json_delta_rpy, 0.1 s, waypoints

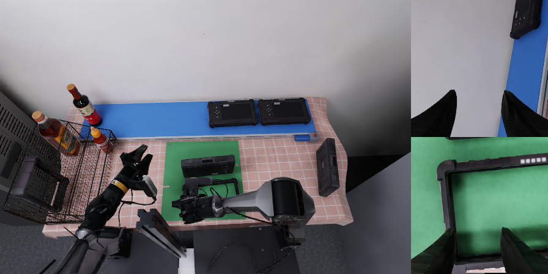R 117 28 86, 36 1 -93, -1 -100 -2, 39. L 244 178 240, 87 -47 -13, -23 -16 -96, 40. Camera -140 -20 965, 51 -1 -86, -5 -100 -2

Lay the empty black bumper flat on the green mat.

{"right": {"position": {"x": 7.5, "y": 29.6, "z": 0.7}, "rotation": {"roll": 0.7, "pitch": -2.0, "yaw": 1.8}, "grip": 0.40}, "left": {"position": {"x": -2.6, "y": -1.6, "z": -1.5}, "rotation": {"roll": -0.1, "pitch": 0.5, "yaw": -0.7}}}
